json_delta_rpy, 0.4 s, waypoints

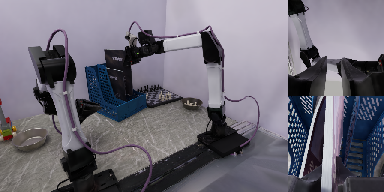R 480 -52 295, 84 45 -30, 48 -88 2, 6. L 265 179 163, -6 -91 -41, 100 -8 4, 20. Camera -449 343 506, 81 -45 -38, -49 -87 0

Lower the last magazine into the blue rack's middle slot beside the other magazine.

{"right": {"position": {"x": 8.1, "y": 7.7, "z": -54.1}, "rotation": {"roll": -0.4, "pitch": -2.0, "yaw": -3.4}, "grip": 0.00}, "left": {"position": {"x": 0.0, "y": 0.0, "z": 0.1}, "rotation": {"roll": 0.0, "pitch": 0.1, "yaw": 0.0}}}
